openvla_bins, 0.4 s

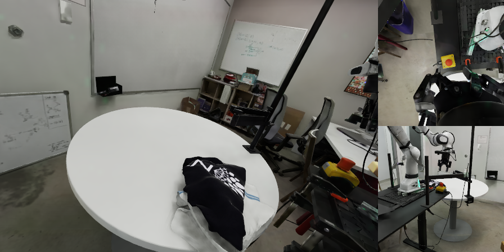R 576 10 494, -5 97 26, -63 17 -76, 71. Camera 274, 26 -87 -41

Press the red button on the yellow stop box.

128 128 128 128 128 128 255
